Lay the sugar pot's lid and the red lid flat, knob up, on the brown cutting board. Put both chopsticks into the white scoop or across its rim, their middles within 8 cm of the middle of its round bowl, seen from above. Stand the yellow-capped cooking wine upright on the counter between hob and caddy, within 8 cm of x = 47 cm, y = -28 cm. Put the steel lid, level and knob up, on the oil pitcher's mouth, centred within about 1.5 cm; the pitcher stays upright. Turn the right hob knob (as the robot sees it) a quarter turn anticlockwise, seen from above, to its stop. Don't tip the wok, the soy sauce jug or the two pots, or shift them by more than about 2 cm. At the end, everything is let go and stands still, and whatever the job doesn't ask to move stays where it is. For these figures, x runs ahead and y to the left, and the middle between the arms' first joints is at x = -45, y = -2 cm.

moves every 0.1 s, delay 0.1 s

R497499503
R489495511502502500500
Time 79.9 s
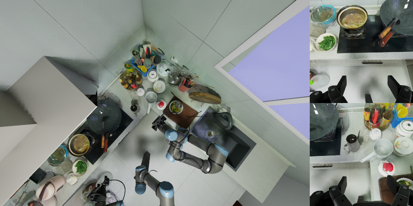C584 R506759235465588531567501574087 L387758101463588531566502575087

R475490523503504501500
R461485535505507502500
R449484547507508502500
R439484557509510503500
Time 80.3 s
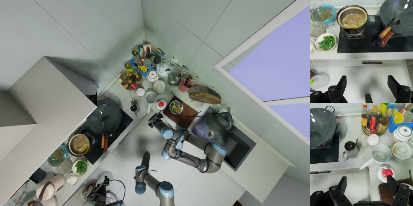C584 R497755244466586537571498570087 L387758101463588531566502575087

R429487565509511503500
R421492571510513504500
R417499576511514504500
R414508578512515505500
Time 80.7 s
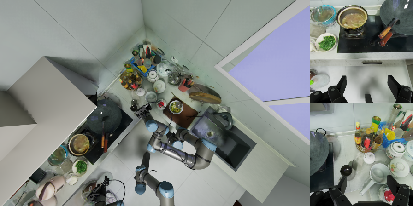C584 R471751268469580552581494558087 L387758101463588531566502575087

R414517578511515506500
R416527577511515506500
R422536575511515506500
R429544570511514506500
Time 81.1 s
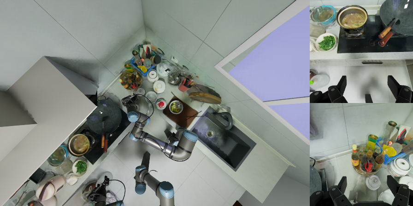C584 R440758296475569568591493541087 L387758101463588531566502575087

R438550563511514507500
R447553555510513507500
R457553547509512506500
R466549539507510505500
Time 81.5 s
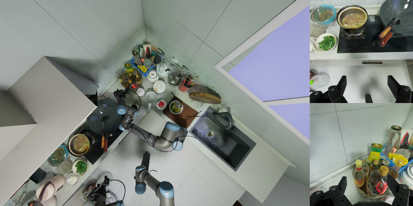C584 R418776318483558580597496524087 L387758101463588531566502575087

R476543530506508504500
R483533522505506504500
R491521513503503502500
R496509506
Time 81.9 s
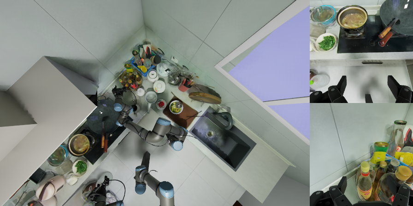C584 R409791328488551585599499515087 L387758101463588531566502575087

R500502502
hold
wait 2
R500503505500500500492
R500506510500500500492
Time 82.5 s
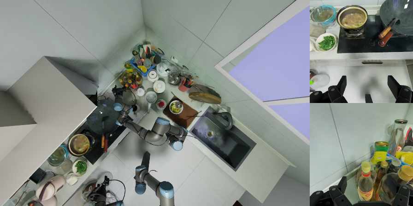C584 R409792329488550586599500514087 L387758101463588531566502575087

R500508514500500500485
R499508514500500500492
R499507513500500500486
R499508513500500500492
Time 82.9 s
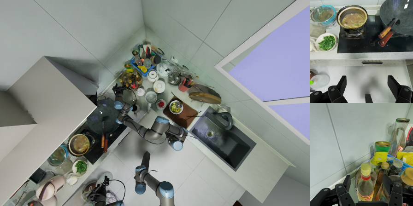C584 R408795334488550586599500514072 L387758101463588531566502575087

R499508513500500500487
R499508514500500500493
R498507513500500500487
R498508513500500500493
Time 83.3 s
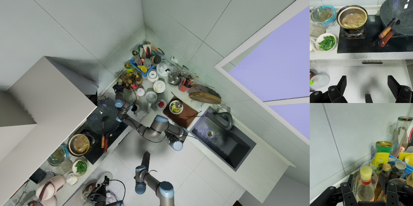C584 R408797339488550586599500514059 L387758101463588531566502575087

R498507511500500500491
R499507511
R499505509
R499505508
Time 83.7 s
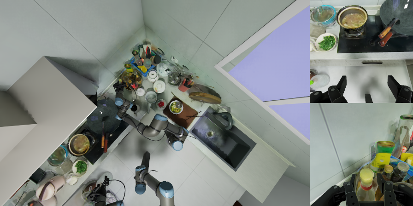C584 R407800343488550586599500514049 L387758101463588531566502575087

R499503505500500500460
R500502502500500500460
R500500500500500500460
R500500500500500500465
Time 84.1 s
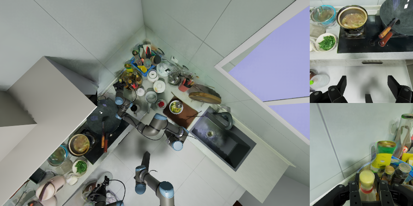C584 R407801345488550586599500514032 L387758101463588531566502575087

R500500500500500500471
R500500500500500500471
R500500500500500500471
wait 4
R500497500
R500494500
R500489500
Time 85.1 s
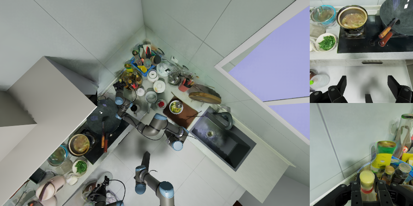C584 R407801345488550586599500514028 L387758101463588531566502575087

R500484500
R500479500
R500478500
R500478500
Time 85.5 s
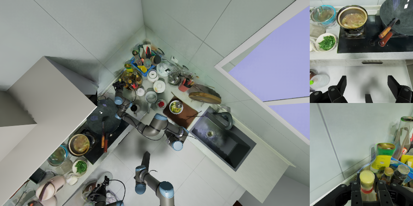C584 R407798345488551585599499514028 L387758101463588531566502575087

R500478500
R500478500
R500478500
R500477500
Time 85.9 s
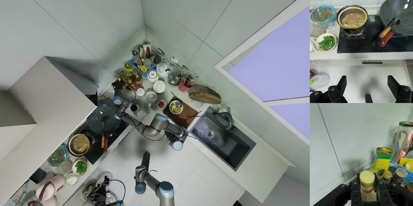C584 R407792345488551585599499514028 L387758101463588531566502575087

R501477500
R501477500
R501478500
R500478500
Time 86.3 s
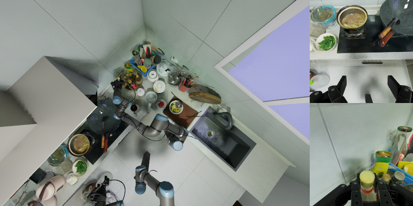C584 R407786345488551585599499514028 L387758101463588531566502575087

R500478500
R500478500
R501477499
R501477499
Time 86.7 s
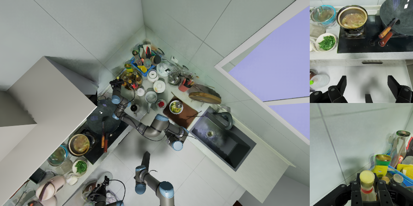C584 R407780345488551585599499514028 L387758101463588531566502575087

R501477499
R500484500
R500490500
R500494500
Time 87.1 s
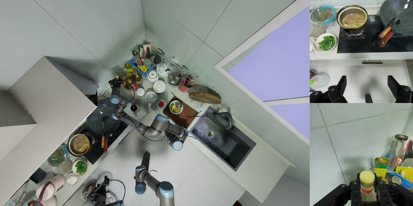C584 R407775345488551585599499514028 L387758101463588531566502575087

R500495500
R500495500
R500496499
R501497499
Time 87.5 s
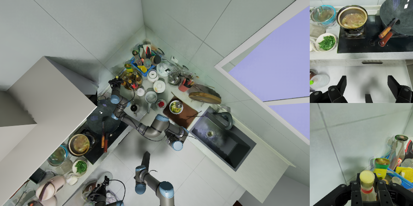C584 R407775345488550586599500514028 L387758101463588531566502575087

R501498500
hold
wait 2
R488505480
R465514436499501500490
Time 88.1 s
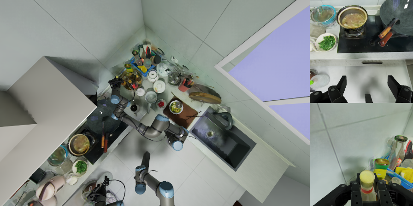C584 R407774344488550586599500514028 L387758101463588531566502575087

R448521395
R456518400
R479509446
R496502485
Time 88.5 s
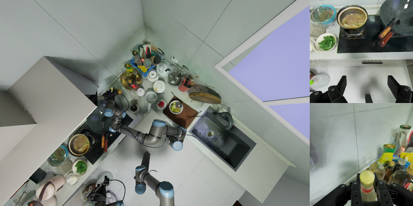C584 R392780314488551585599500513028 L387758101463588531566502575087

hold
hold
hold
R501505501
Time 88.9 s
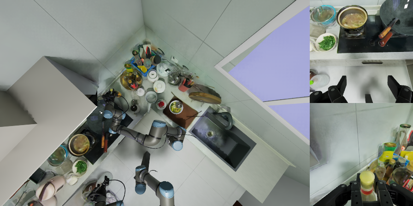C584 R392780312488551585599500513028 L387758101463588531566502575087

R501511501
R500515500
R500518500
R500519500
R499519500
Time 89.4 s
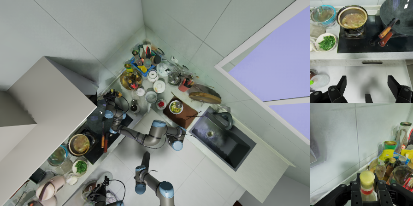C584 R392784312488551585599500513028 L387758101463588531566502575087

R499519500
R499519500
R500519500
R500519500
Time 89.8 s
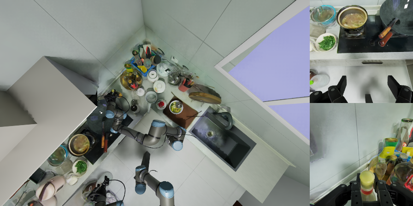C584 R392790312488551585599500513028 L387758101463588531566502575087

R500519500
R499519500
R499519500
R499519500
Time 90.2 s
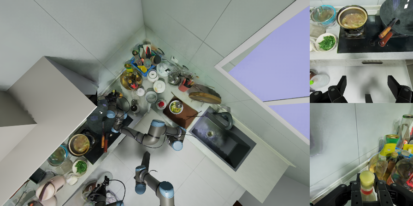C584 R392795312488551585599500513028 L387758101463588531566502575087

R500518500
R500517500
R500515500
R500512500
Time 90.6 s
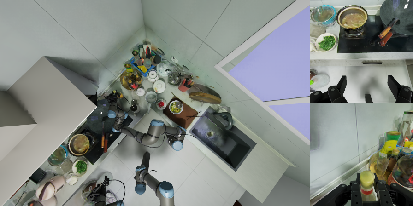C584 R392800312488551585599500513028 L387758101463588531566502575087

R500510500
R500510500
R499509500
R500506500
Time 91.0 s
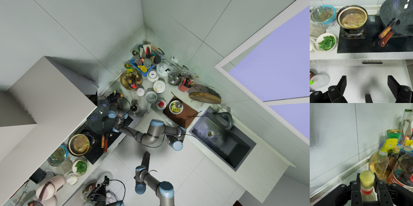C584 R392803312488551585599500513028 L387758101463588531566502575087

R500504500501499500521
R500503500501499500521
R500502500500500499521
R499503499499500499516
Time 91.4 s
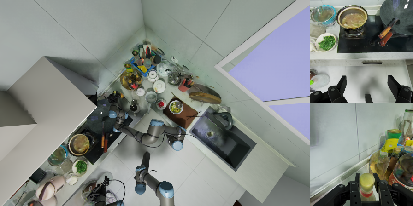C584 R392803312488550586599500514039 L387758101463588531566502575087

R499502500
R499502500
R500503500
R500502500
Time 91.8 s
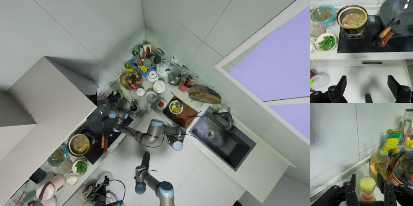C584 R392803312488550586599500514049 L387758101463588531566502575087

hold
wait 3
R501497496
R502494492
R502491488
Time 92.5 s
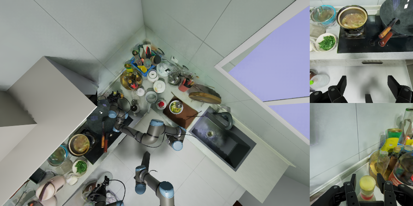C584 R392804312488551585599500514049 L387758101463588531566502575087

R501487487
R501487488
R502487488
R502486490
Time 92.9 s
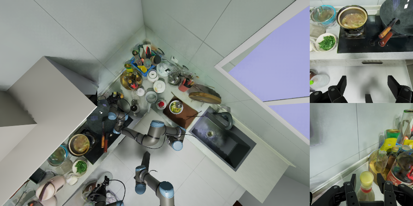C584 R393801307488551585599500514049 L387758101463588531566502575087

R501485490
R501483493
R501483495
R501482498
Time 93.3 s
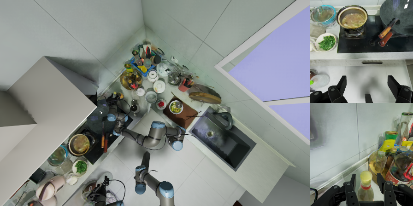C584 R393797305488551585599500514049 L387758101463588531566502575087

R500482499
R499485499
R499491499
R499495499
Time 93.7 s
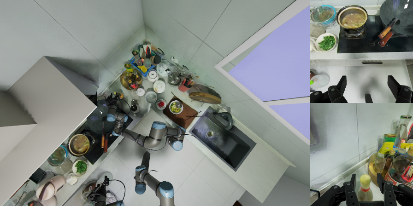C584 R393793304488551585599499514049 L387758101463588531566502575087

R500495499
R500495500
R500496500
hold
hold
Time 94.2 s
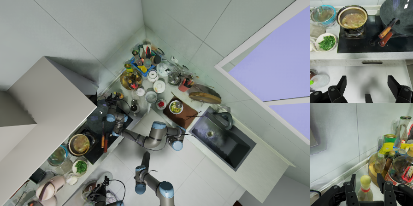C584 R393792304488551585599500514049 L387758101463588531566502575087

hold
R506498503500501500500
R526495512498504501500
R556491525495508502500
R589488535492513504500
R618486538489517505500
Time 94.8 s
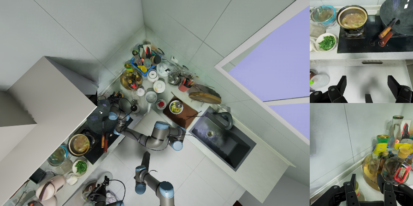C584 R405789310492553584600502508049 L387758101463588531566502575087

R644487533488520507500
R599493519491514505500
R611496510491516505500
R636501500489521506500
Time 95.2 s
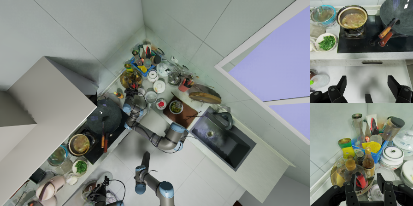C584 R448785320505563577599509486049 L387758101463588531566502575087

R623501499491518506500
R625505484490520507500
R641513467488524508500
R626512469490522507500
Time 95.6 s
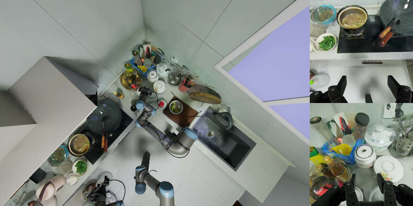C584 R493785317517573566591513461049 L387758101463588531566502575087

R617517456491522507500
R623525439490525508500
R610522444491523507500
R594525438492522507500
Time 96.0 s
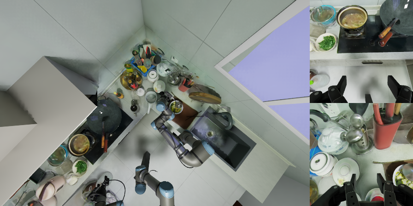C584 R541791300527583549573515433049 L387758101463588531566502575087

R592532426491524506500
R582528434493521506500
R564528437494519505500
R557531435494519505500
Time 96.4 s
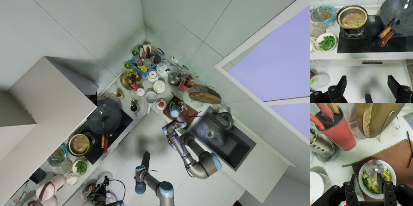C584 R571800277532589533552513415049 L387758101463588531566502575087

R567538418492524506500
R545530437494518505500
R526520460496511503500
R511510482498504501500
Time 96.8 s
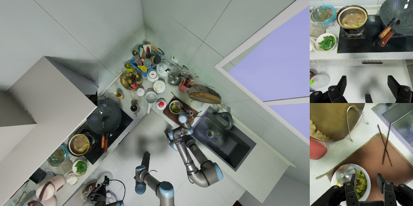C584 R590811253532593519529510405049 L387758101463588531566502575087

R503504495
R501502499
R501502499
R500502499
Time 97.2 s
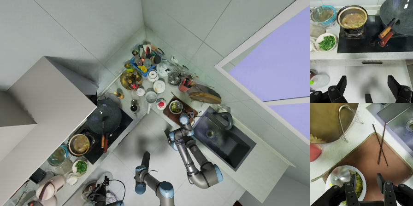C584 R592812251532593517527509404049 L387758101463588531566502575087

R500502499
R500502499
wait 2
R505502500499501501500
R517507499498504501500
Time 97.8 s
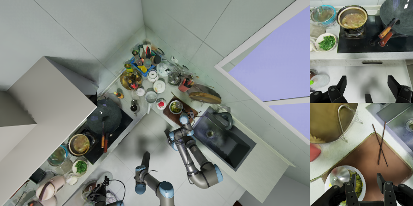C584 R592813250532593517527508404049 L387758101463588531566502575087

R534514497497507502500
R549520493496510503500
R559526487495512504500
R562528482495512504500
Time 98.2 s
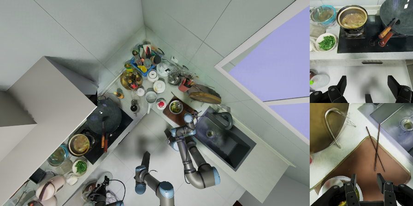C584 R605818249530595510518505402049 L387758101463588531566502575087

R558526480496511504500
R548522480497509504500
R532514486498506503500
R514507493499503501500
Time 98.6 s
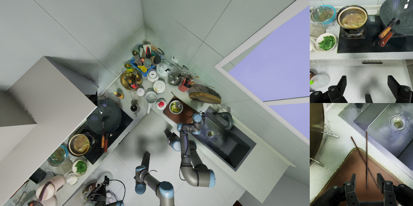C584 R625827242526596501504500400049 L387758101463588531566502575087

R504501499
hold
hold
hold
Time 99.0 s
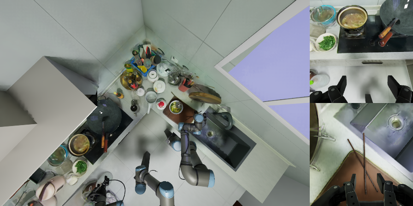C584 R627828241526597500503499400049 L387758101463588531566502575087

R504503501500500501500
R508508501500500502500
R510511501500500503495
R511511500500500503495
R511512500500500503492
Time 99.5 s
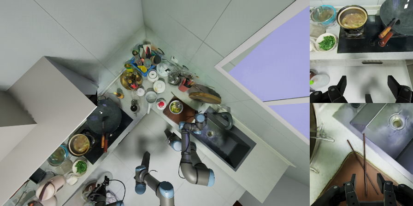C584 R629831241524597500503499400047 L387758101463588531566502575087

R511512500
R510511501501500502494
R510511500500500502500
R510512500500500503495
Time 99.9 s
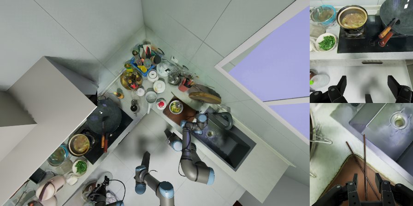C584 R633835241521598500503500400040 L387758101463588531566502575087

R511512500
R511511501500500503495
R511511501
R510511501500500503495
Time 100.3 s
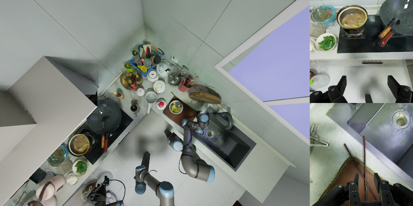C584 R637840241518598500503499400035 L387758101463588531566502575087

R511511501
R511511500500500503495
R511511501
R511511501500500503495
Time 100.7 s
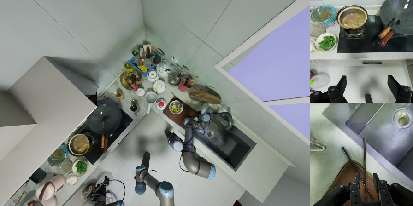C584 R641844241515599500503499400030 L387758101463588531566502575087

R511512501
R511511501501500503495
R510511501
R510511501500500503494
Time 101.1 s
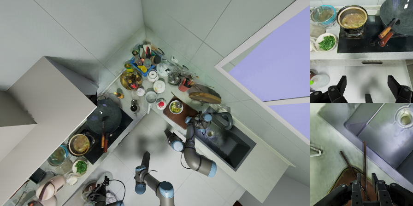C584 R645848241512599500503500400025 L387758101463588531566502575087

R510512501500499503500
R509513501
R507514501
R505514501
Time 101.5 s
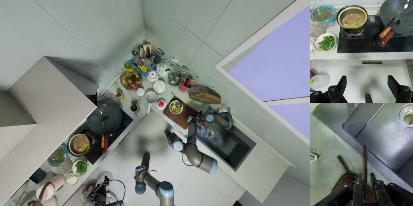C584 R648853241509600500504500400020 L387758101463588531566502575087

R503515499
R502512499
R501509499
R501506500
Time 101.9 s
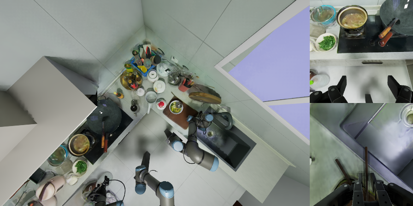C584 R650857241509600500504500400020 L387758101463588531566502575087

R500507500
R500505500
R499502499
R499500499500500501479
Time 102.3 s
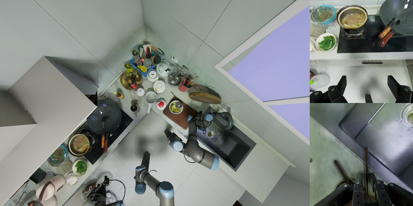C584 R650859241509600500504500400020 L387758101463588531566502575087

R499500499500500501479
R500500500500500500479
R500500501500500500494
R500500501500500500495
